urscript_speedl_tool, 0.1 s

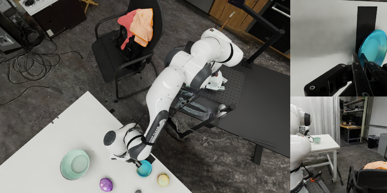R -40 1030 -37, 34 88 -33, 64 -48 -60, 7. Camera 1062, 0 94 35, 100 0 0

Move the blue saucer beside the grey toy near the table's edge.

speedl(in_tool([0.000, 0.000, 0.000, 0.00, 0.00, 0.00]), a=5)
rq_move(255)
